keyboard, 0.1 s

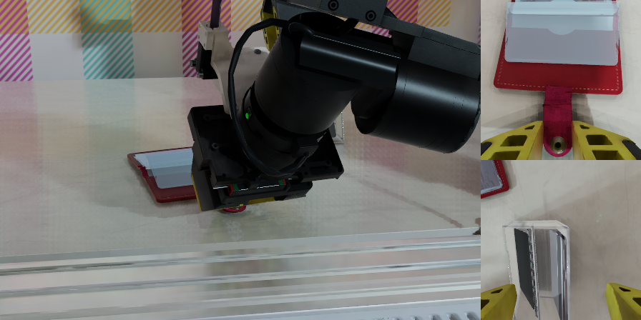R 51 104 765, -21 96 -17, -12 15 98, 63. L -5 183 492, -29 70 65, 92 1 39, 19. Camera 197, 0 30 95, 100 0 0

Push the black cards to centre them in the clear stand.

R> a1 x1 L> x19
